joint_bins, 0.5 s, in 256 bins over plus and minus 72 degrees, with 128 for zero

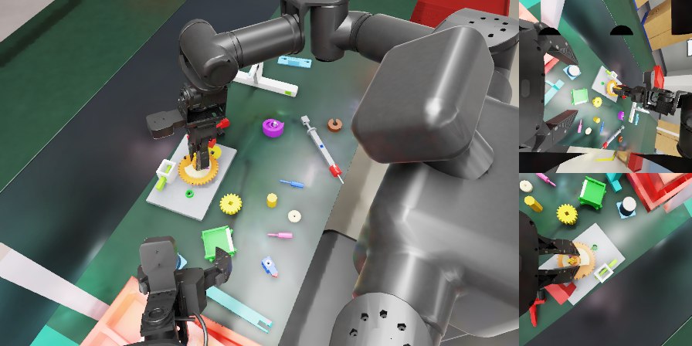R joints -75 -26 75 -83 -72 81 2, 500 -71 72, 10 15 -98, 84 -54 0, 27. L joints -75 100 -85 -145 73 33 -10, 338 176 191, 41 -57 -71, -82 -57 0, 108. Camera 101 321 886, 25 -46 -85, -88 -47 0

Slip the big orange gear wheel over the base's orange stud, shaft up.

122 127 140 130 119 119 126 0 128 128 128 128 128 128 128 255
